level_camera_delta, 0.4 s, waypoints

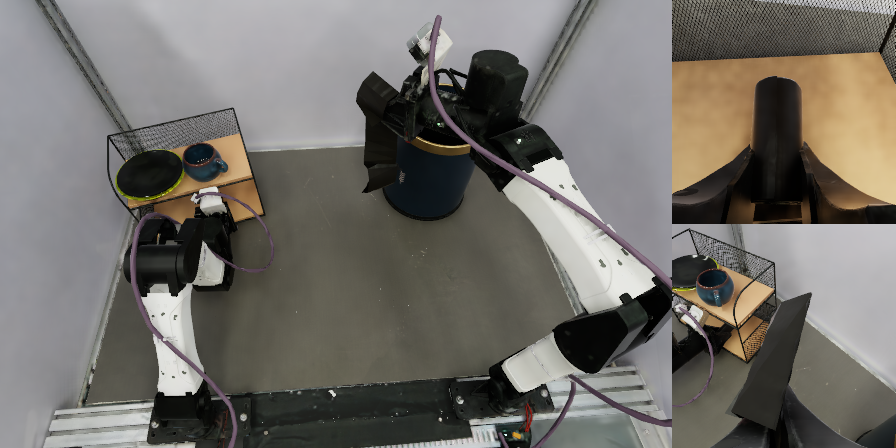R 71 423 509, -81 11 57, 58 1 82, 3. L -321 822 586, -26 9 96, 97 0 26, 27. Camera 858, 0 84 55, 100 0 0

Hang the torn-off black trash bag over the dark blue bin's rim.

R500500500500500500497 L500500500500500501515
